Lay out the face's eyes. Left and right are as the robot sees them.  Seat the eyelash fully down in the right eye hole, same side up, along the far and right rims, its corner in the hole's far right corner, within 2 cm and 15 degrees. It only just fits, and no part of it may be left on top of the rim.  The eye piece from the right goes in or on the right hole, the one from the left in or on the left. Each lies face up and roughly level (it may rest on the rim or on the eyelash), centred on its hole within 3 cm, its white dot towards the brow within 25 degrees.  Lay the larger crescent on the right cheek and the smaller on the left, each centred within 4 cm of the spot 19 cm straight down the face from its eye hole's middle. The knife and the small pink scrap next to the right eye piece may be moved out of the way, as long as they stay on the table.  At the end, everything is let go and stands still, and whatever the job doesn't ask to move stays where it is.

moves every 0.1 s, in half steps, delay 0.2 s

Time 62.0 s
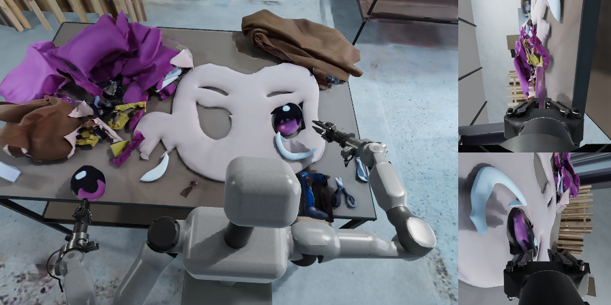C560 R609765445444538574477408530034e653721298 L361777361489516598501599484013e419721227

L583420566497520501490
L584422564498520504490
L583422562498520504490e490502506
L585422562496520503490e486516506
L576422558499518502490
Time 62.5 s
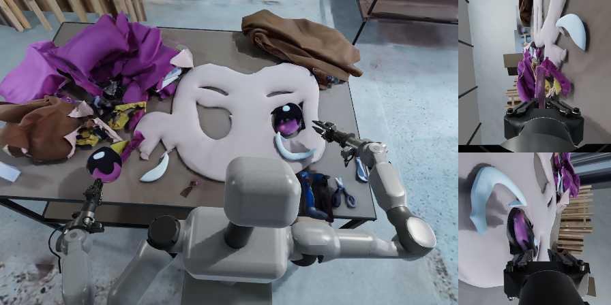C560 R609765445444538574477408530034e653721298 L380760376505522597497598478013e415711229

L569432550501516503490
L538462528502508501490e487512507
L519482512e497520501
L507488504
L505490503
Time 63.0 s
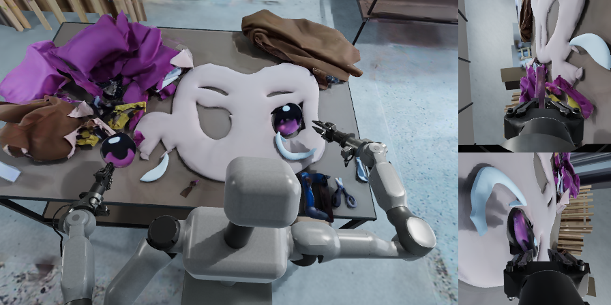C560 R609765445444538574477408530034e653721298 L393748386515525596494597476013e411713231

L505492503
L505492503
L505492503
L504494502
hold
hold
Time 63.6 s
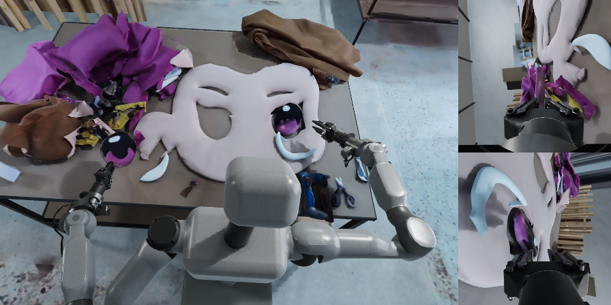C560 R609765445444538574477408530034e653721298 L393747386515524596494597477013e411714231

hold
L503500504e496498504
L505504516501502498490e482502513
L512510535500504496490e462506526
L517514551499506493490e446510542
L525518566499508493490e432514556
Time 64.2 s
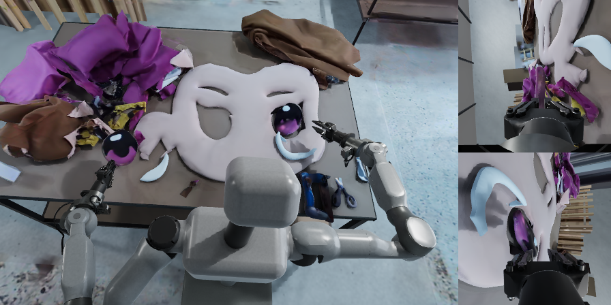C560 R609765445444538574477408530034e653721298 L395747389517523596495597478013e408714233

L534522580500508491490e424516572
L546526592500510491490e418516589
L557530600497512492490e416516606
L571532604496512491490e420516621
L585536607495514493490e427514633
